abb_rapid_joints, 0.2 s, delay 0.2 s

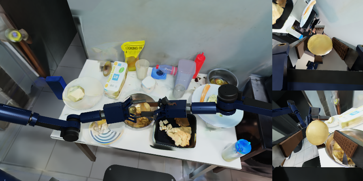R joints -9 43 -99 4 -24 109, 387 23 252, 0 95 -31, 86 -16 -49, 74. L joints 41 45 -106 -65 -43 -117, 395 20 251, 28 -95 12, 52 26 81, 58. Camera 17 -1 931, 56 9 -82, 16 -99 0
T_ROB_R: MoveAbsJ [-9.3,42.5,-98.9,3.6,-24.0,108.9], vmax, fine, tool0;
T_ROB_R: g_MoveTo 74.0;
T_ROB_L: MoveAbsJ [40.9,45.5,-105.7,-65.4,-42.8,-117.2], vmax, fine, tool0;
T_ROB_L: g_MoveTo 57.6;

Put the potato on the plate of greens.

T_ROB_R: MoveAbsJ [-9.2,42.5,-98.9,3.6,-24.0,108.9], vmax, fine, tool0;
T_ROB_R: g_MoveTo 68.8;
T_ROB_L: g_MoveTo 53.4;
